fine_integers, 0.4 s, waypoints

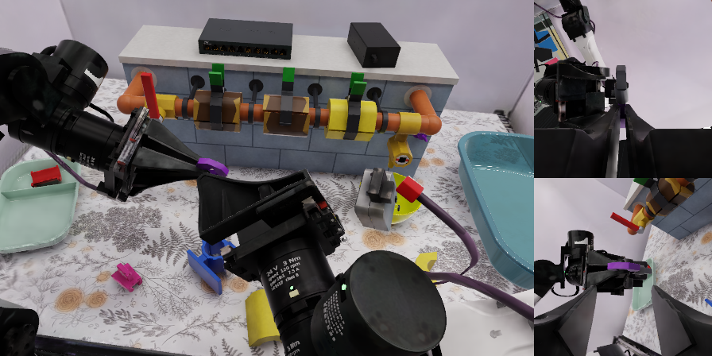R 135 59 252, 91 41 11, 28 -41 -87, 59. L 175 102 243, 1 -92 -40, 94 -13 32, 7. Camera -113 2 519, 72 5 -69, 11 -99 4
13537,5898,25150,-15327,5068,-13221,5918,17517,10209,24251,16918,11825,-7654,675

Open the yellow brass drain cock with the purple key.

13369,6197,25428,-15329,4892,-13060,5989,17498,10234,24254,17055,11781,-7560,0
